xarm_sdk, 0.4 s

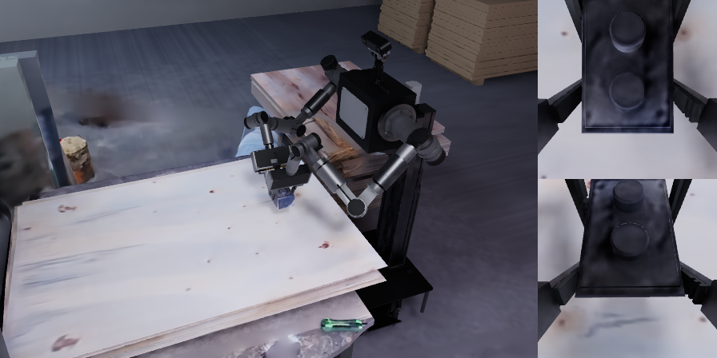R 513 63 208, 1 65 -76, 100 0 1, 71. L 513 106 213, 1 -42 -91, -100 0 0, 71. Base. Camera 1069 1515 1328, -28 -78 -56, -94 33 0
right.set_servo_cartesian([512.8, 63.4, 207.7, 179.5, -40.3, 90.2])
right.set_gripper_position(655)
left.set_servo_cartesian([512.8, 105.8, 212.9, -179.7, -24.5, -90.0])
left.set_gripper_position(655)
base.move(0.0, 0.0, 0.0)

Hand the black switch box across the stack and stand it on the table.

right.set_servo_cartesian([510.2, 62.5, 201.4, 180.2, -39.6, 89.9])
right.set_gripper_position(272)
left.set_servo_cartesian([514.2, 103.9, 215.2, -180.0, -25.0, -89.2])
left.set_gripper_position(850)
